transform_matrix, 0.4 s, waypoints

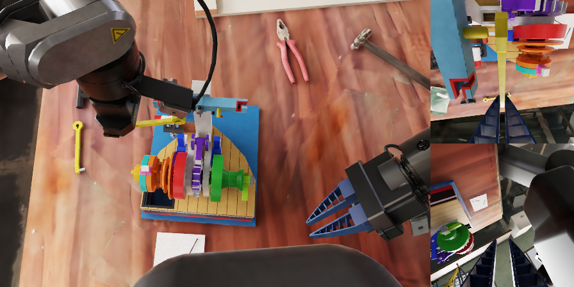R 199 -162 248, -30 74 -61, -88 2 47, 19. L 404 126 218, -1 2 -100, -99 15 1, 7. Camera 134 -7 775, 37 -3 -93, -7 -100 0
right matrix: -0.359 -0.884 -0.299 0.199 -0.675 0.025 0.737 -0.162 -0.645 0.466 -0.606 0.248; gripper: 0.019
left matrix: -0.151 -0.988 -0.007 0.404 -0.988 0.151 0.023 0.126 -0.022 0.010 -1.000 0.218; gripper: 0.007

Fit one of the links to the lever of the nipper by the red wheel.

right matrix: -0.358 -0.884 -0.299 0.199 -0.675 0.025 0.737 -0.162 -0.644 0.466 -0.606 0.248
left matrix: -0.143 -0.990 0.006 0.410 -0.990 0.143 0.012 0.124 -0.013 -0.005 -1.000 0.217; gripper: 0.000
